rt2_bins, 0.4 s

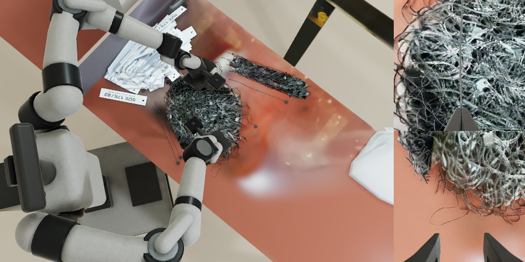R 398 -1 127, 1 1 -100, 90 43 1, 29. L 446 209 102, 32 -46 -83, -82 -57 0, 1. Camera 312 -140 1368, 5 17 -98, 97 -23 0

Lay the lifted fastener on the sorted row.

0 65 144 109 127 128 96 171 197 158 114 129 129 158 255
